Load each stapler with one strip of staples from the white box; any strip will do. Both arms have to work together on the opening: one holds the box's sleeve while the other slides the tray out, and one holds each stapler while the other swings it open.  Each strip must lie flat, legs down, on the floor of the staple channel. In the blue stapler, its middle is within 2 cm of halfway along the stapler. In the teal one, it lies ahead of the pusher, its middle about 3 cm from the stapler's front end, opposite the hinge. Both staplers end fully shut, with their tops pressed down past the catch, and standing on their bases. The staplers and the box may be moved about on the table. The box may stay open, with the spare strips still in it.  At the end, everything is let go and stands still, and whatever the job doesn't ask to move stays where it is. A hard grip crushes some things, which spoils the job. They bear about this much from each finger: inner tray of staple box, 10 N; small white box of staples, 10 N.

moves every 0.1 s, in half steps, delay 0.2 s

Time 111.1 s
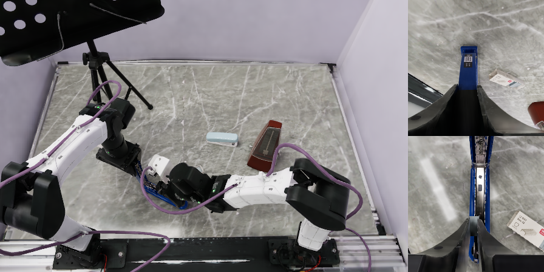C558 R473727337427559535542498591011 L451717349500600502543498590025

R507500506
R507500506
R507500506
R505500506
R505500504
R506500502
R504500501
hold
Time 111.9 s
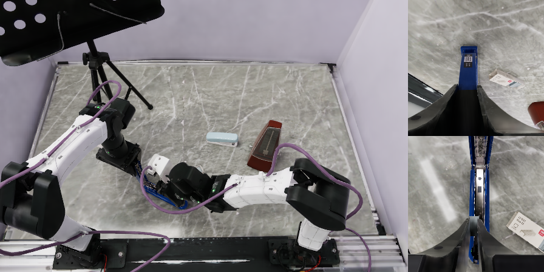C558 R473726337427559536543498590011 L451717349500600502543498590025

hold
hold
R502500501
R501500502
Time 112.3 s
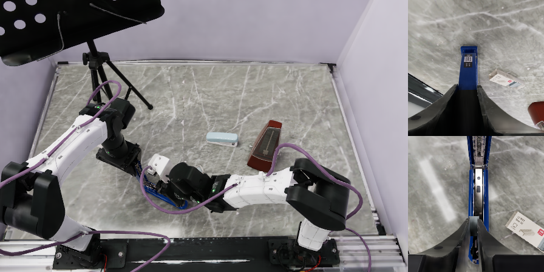C558 R473726338428559536543498590011 L451717349500600502543498590025

R501498504
R501498504500502500500
R501498504
R500496506
R498496506
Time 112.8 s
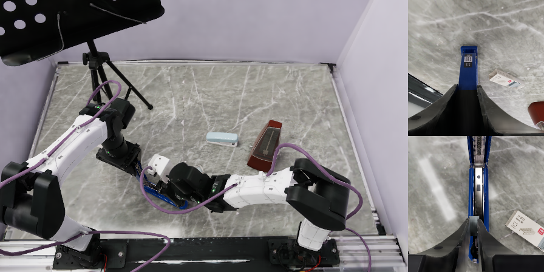C558 R474727338428559536543498590011 L451717349500600502543498590025

R499496504
R499496504
R497496503
R497496503
R498496501
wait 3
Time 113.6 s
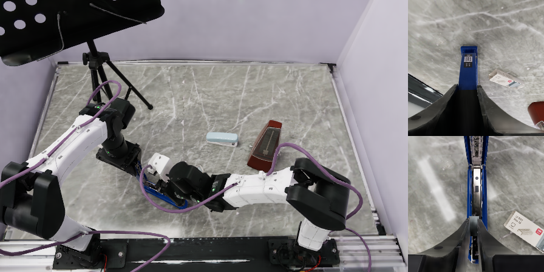C558 R474726338428559537544497590011 L451717349500600502543498590025

R502506501501498498500
R502512501501498496500
R502518501502496494500
R504524501503496490500
R504530501505494489500
R504534501504494487500
R504534499503494488500
R504534499501496490500
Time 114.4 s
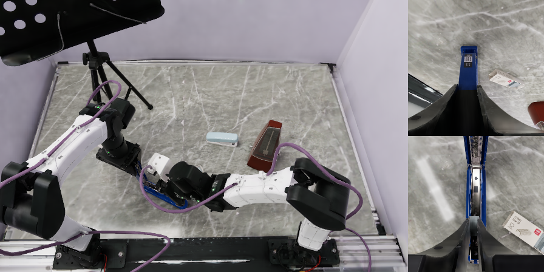C558 R474726339428559537543496590011 L451717349500600502543498590025

R504530499501496490500
R505530497500496492500
R505530497500498492500
R505530497500498492500
